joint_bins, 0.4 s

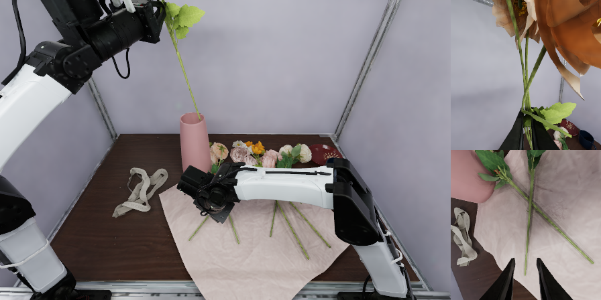R joints 68 127 108 -53 21 95, 242 42 91, 44 14 -89, -42 -84 -34, 34. L joints -33 98 127 -16 -2 1, 403 143 606, 83 -50 22, -51 -86 -1, 9. Camera -157 0 667, 77 0 -64, 0 -100 1

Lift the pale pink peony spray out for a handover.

128 129 129 126 128 128 92 128 128 129 128 130 126 0
